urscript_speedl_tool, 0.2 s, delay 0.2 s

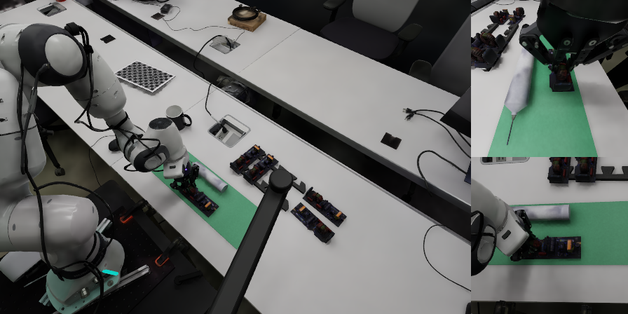R -179 934 493, 16 98 -14, -68 0 -74, 23. Camera 977, 0 82 57, 100 0 0

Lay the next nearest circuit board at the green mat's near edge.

speedl(in_tool([-0.001, -0.002, -0.002, 0.00, 0.00, 0.00]), a=5)
rq_move(254)
